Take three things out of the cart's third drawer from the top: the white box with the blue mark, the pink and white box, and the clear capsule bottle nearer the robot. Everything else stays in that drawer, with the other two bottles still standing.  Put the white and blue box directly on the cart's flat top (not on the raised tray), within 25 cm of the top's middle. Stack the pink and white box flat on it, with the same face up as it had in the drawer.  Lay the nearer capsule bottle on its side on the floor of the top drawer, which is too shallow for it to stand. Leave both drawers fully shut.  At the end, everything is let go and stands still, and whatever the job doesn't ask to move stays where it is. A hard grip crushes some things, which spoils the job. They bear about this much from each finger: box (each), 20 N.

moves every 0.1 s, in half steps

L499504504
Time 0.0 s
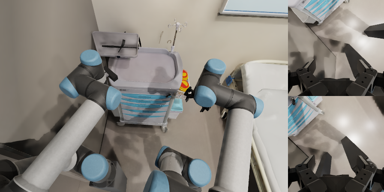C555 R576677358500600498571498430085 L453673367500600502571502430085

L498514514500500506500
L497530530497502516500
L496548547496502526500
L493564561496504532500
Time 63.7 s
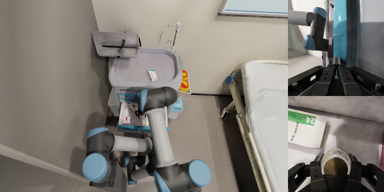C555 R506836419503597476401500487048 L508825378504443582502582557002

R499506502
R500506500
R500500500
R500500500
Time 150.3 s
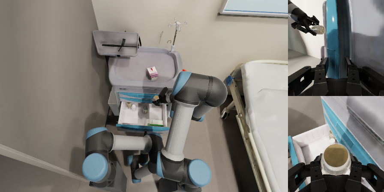C555 R532765425442572537554501584048 L515827382504443582503582557034

L501496504
L501498504
L501498503
L502496501
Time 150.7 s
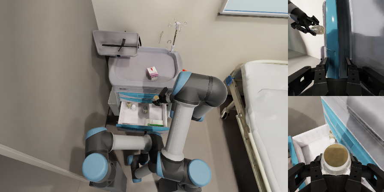C555 R532765425441572537554501584048 L515826383504443582503582557034

L501496498
L499494497
L499494496
L501496496
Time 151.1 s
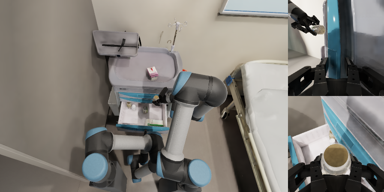C555 R532765425442572537554501584048 L514825383504443582502582557034

L502498494
L502500494
L502500494
L499502496
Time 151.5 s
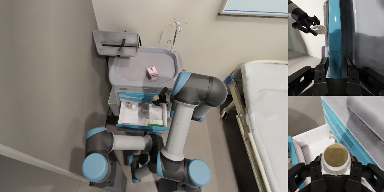C555 R532765425441572537554501584048 L515825382504443582503582557034

L500502494
L498502493
L500502492
L499502496
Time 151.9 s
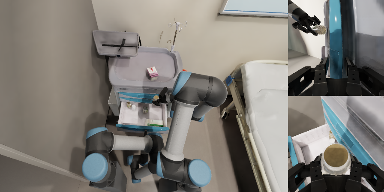C555 R532765425441572537554501584048 L515825381504443582503582557034

L498502493
L498502493
L499502491
L498502493
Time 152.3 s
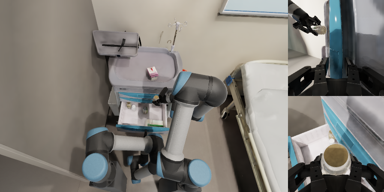C555 R532765425441572537554501584048 L515825381504443582503582557034

L498502493
L498502493
L499502491
L499502491
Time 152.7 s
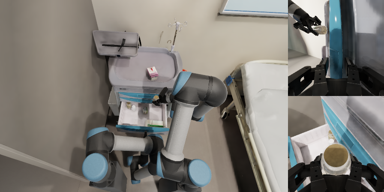C555 R532765425441572537554501584048 L515825380504443582503582557034

L499502491
L498502493
L498502493
L498502493
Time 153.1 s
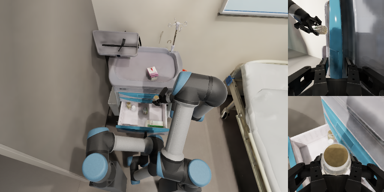C555 R532765425441572537554501584048 L515825379504443582503582557034

L498502493
L498502493
L498502493
L499502491
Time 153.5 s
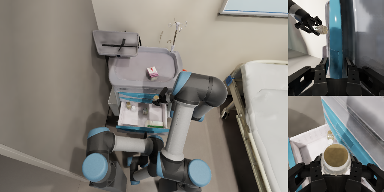C555 R532765425441572537554501584048 L514825378504443582503582557034

L499502491
L499502491
L499502496
L499502496
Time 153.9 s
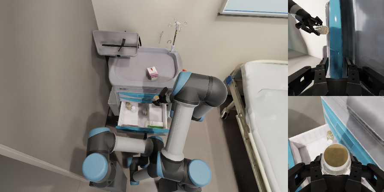C555 R532765425441572537554501584048 L514825377504443582503582557034

L497502495
L498502493
L498500493
L500500492
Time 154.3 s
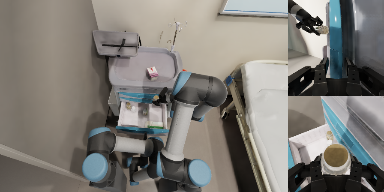C555 R532765425441572537554501584048 L514825376504443582503582557034

L500500492
L500500500
L500500500
hold
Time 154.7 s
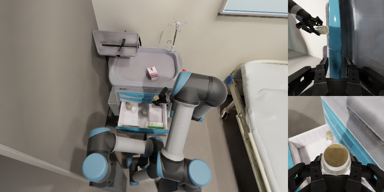C555 R532765425441572537554501584048 L514825376504443582503582557034

hold
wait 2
L499500497
L499500496
L500500494
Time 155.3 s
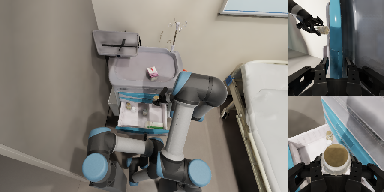C555 R532765425441572537554501584048 L514825375504443582503582557034

L500500492
L500500492
L500500494
L499500496
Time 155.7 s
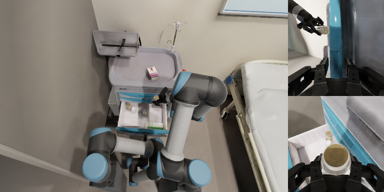C555 R532765425441572537554501584048 L514825374504443582502582557034

L499500496
L500500494
L499500496
L500500494
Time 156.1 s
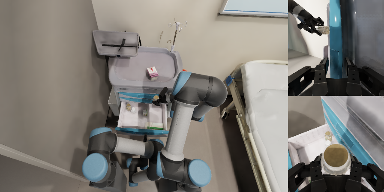C555 R532765425441572537554501584048 L514825373504443582502582557034

L500500494
L500500494
L499500496
L499500496
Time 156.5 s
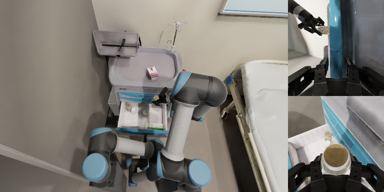C555 R532765425441572537554501584048 L514825373504443582502582557034

L499500496
L499500496
L498500493
L499500496
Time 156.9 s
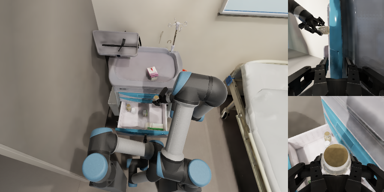C555 R532765425441572537554501584048 L514825372504443582502582557034

hold
hold
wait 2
L499500497
L499500496
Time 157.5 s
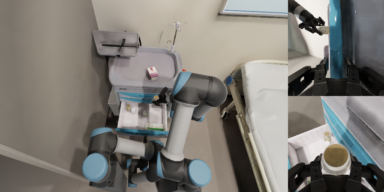C555 R532765425441572537554501584048 L514825371504443582503582557034

L500500494
L500500494
L500500494
L500500494
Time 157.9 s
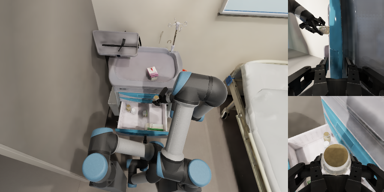C555 R532765425441572537554501584048 L514825370504443582502582557034

L500500494
L500500494
L500500494
L500500494
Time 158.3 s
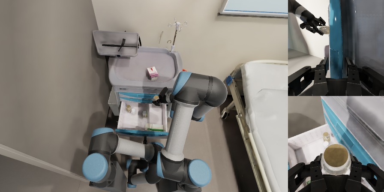C555 R532765425441572537554501584048 L514825370504443582502582557034

L500500494
L500500494
L500500494
L500500494
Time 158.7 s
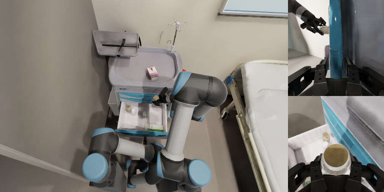C555 R532765425441572537554501584048 L514825369504443582502582557034

L500500494
L499500496
L499500496
L500500494
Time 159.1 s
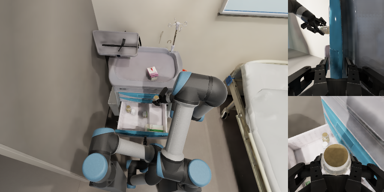C555 R532765425441572537554501584048 L514825368504443582502582557034

L500500494
L500500494
L499500496
L500500494
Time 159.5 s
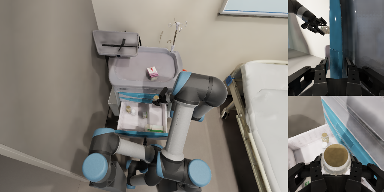C555 R532765425441572537554501584048 L514825367504443582502582557034

L500500494
L500500494
L500500494
L500500494
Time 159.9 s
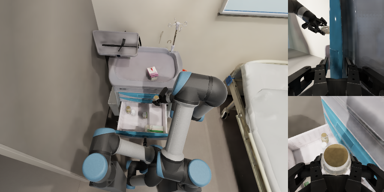C555 R532765425441572537554501584048 L514825366504443582502582557034

L500500494
L500500494
L500500494
L500500494
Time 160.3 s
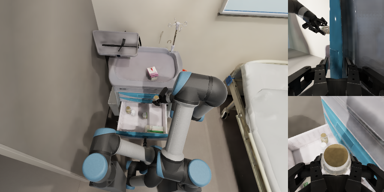C555 R532765425441572537554501584048 L514825365504443582503582557034

L500500494
L500500494
L500500494
L500500494
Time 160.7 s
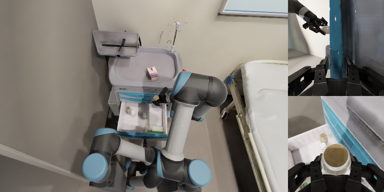C555 R532765425441572537554501584048 L514825364504443582503582557034

L500500494
L500500494
L500500494
L500500494
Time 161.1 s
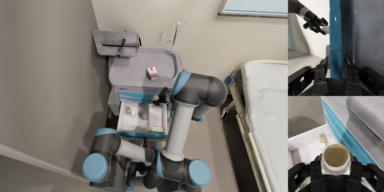C555 R532765425441572537554501584048 L514825363504443582503582557034

L500500494
L500500492
L500500494
L500500494
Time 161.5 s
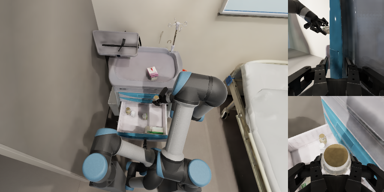C555 R532765425441572537554501584048 L514825362504443582503582557034

L500500494
L500500494
L500500494
L500500494
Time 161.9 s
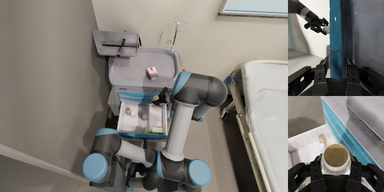C555 R532765425441572537554501584048 L514825362504443582503582557034

L500500494
L500500494
L500500494
L500500494
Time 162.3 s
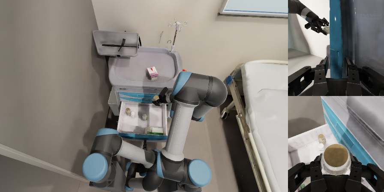C555 R532765425441572537554501584048 L514825361504443582503582557034

L500500494
L500500494
L500500494
L500500494
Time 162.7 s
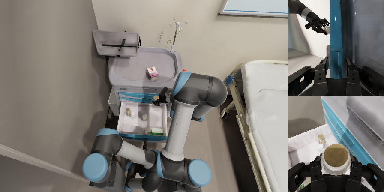C555 R532765425441572537554501584048 L513825360504443582503582557034

L500500494
L500500494
L500500494
L500500494
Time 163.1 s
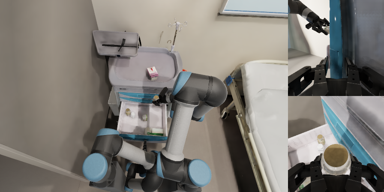C555 R532765425441572537554501584048 L513825359504443582503582557034

L500500494
L500500494
L500500494
L499500496
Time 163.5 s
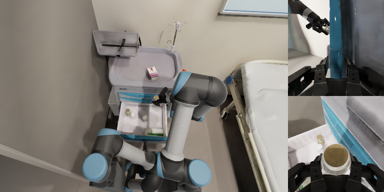C555 R532765425441572537554501584048 L513825358504443582503582557034

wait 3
L501500498
L503500499
L505500497
L506500500
L509498499
